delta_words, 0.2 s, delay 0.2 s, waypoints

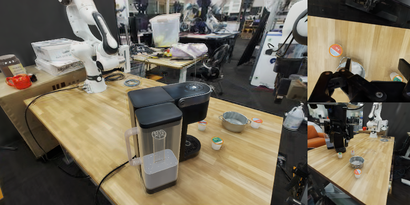R 497 310 536, 2 99 -10, -54 -8 -84, 88. Camera 532, -1 50 87, 100 3 0

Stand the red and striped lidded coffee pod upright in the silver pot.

R right 30 down 90 away 84 tipaway 4 ccw 11 tipleft 1
